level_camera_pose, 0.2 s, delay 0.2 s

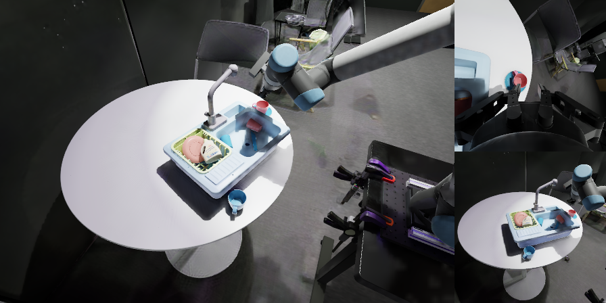R 167 505 793, 4 76 65, 63 -52 58, 40. Camera 658, 0 74 67, 100 0 0
R542626448504576565563448558040

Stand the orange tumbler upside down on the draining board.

R537627439503574568560444558040
